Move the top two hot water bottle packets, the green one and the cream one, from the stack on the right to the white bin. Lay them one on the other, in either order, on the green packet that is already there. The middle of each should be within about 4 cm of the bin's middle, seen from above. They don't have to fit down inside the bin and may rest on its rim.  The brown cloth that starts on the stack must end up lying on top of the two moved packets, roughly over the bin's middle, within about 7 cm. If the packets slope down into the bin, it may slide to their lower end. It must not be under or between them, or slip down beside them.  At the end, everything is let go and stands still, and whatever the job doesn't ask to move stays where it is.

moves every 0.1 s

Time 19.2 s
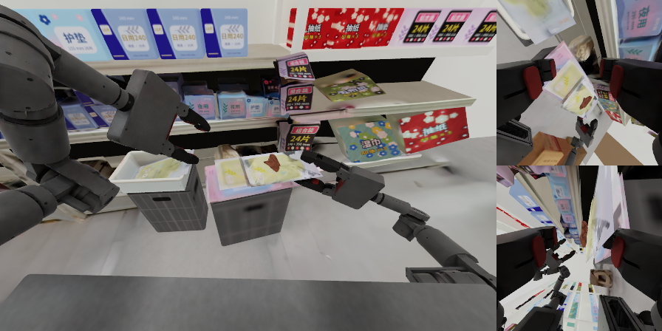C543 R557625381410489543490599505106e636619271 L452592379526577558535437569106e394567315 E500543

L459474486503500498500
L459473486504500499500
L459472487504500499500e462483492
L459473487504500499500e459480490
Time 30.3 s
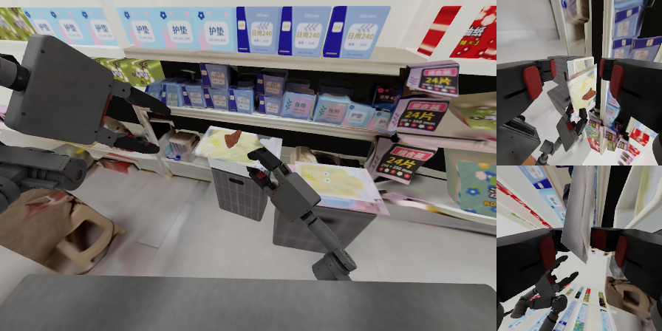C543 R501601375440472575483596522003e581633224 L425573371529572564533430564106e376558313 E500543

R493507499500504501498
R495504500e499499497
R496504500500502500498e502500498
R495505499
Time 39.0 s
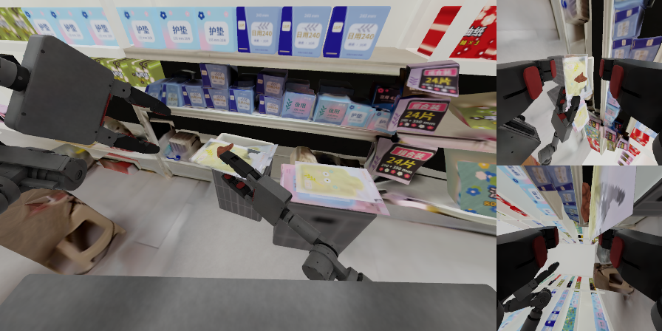C543 R476618374426490567493600507106e599634243 L425573371529572564533430564106e376558313 E500543

R488501495499493499500
R490502496499494499500
R489501496499494499500
R488501496499493499500
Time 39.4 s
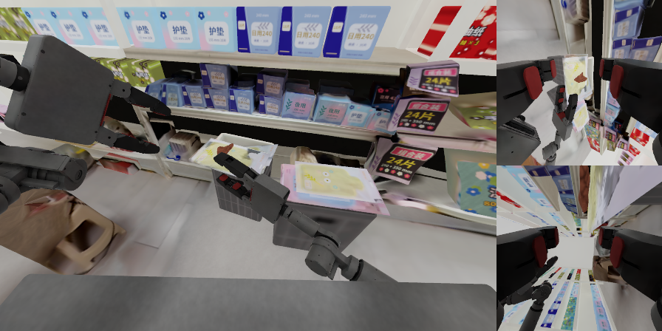C543 R471619371420493560494600504106e606631254 L425573371529572564533430564106e376558313 E500543

R487500496499493499500
R488501496499493499500
R489501496499494499500
R493477501497492495500
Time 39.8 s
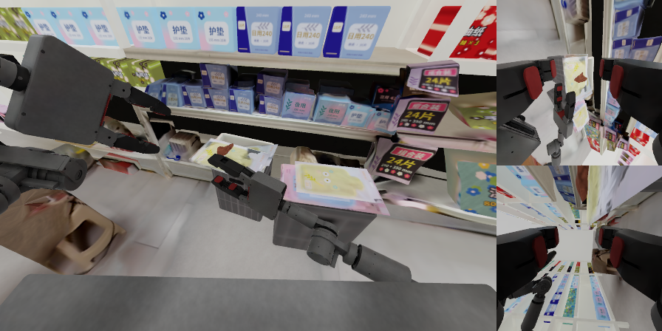C543 R466619370414496551496600501106e612625267 L425573371529572564533430564106e376558313 E500543

R495453505495490491500
R501466510497493494500
R505493514499497498500
R506502515498499500500
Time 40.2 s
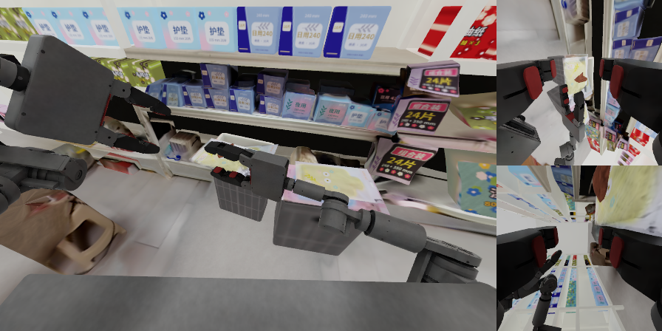C543 R466609374410504543503600497106e622609285 L425573371529572564533430564106e376558313 E500543

R505499514
R504499513499499501500
R505499514498498501500
R505498514
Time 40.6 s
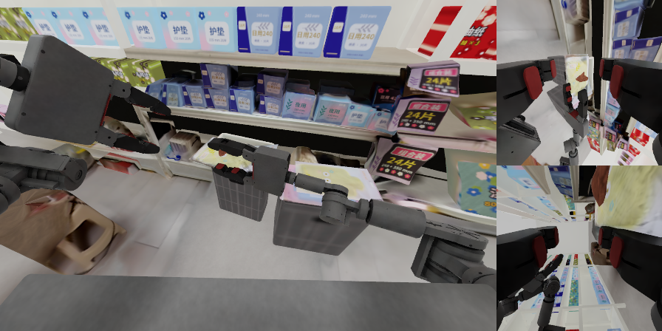C543 R468608379409504541501600494106e624601292 L425573371529572564533430564106e376558313 E500543

R505499514499499500500
R504500511
R503498510498500501500
R503499510e497499501
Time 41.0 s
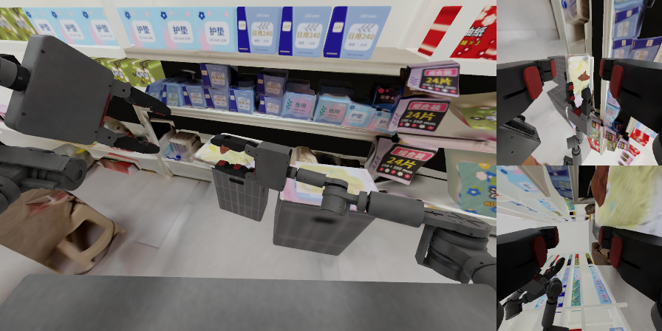C543 R469608384409504541500600491106e624595295 L425573371529572564533430564106e376558313 E500543

R503500509499501500500e497501500
R502501507
R502500507499501500500
R502500506
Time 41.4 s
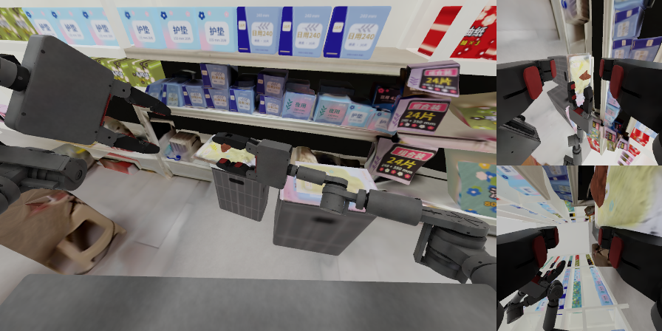C543 R470608387409504541500600490106e623595296 L425573371529572564533430564106e376558313 E500543

R501500505499500501500
R501500505
R502500505499501500500
R502500505
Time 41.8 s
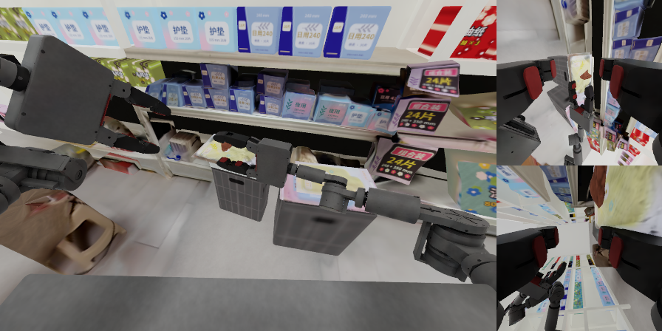C543 R471608388409504542499599489106e623594297 L425573371529572564533430564106e376558313 E500543

R501500504
R501500504499500500500
R501500503
R501500503e498505498
